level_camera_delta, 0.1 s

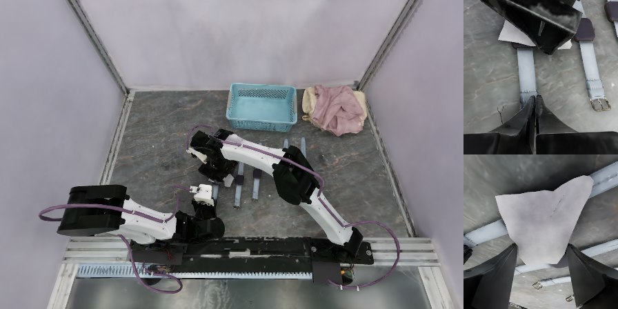R -51 841 376, -9 99 6, 56 0 83, 59. L -90 846 284, 25 40 88, 97 -14 -21, 3. Camera 869, -3 87 50, 100 3 0

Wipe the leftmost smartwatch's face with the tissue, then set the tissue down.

R488503474498494497494 L496506498499502505499
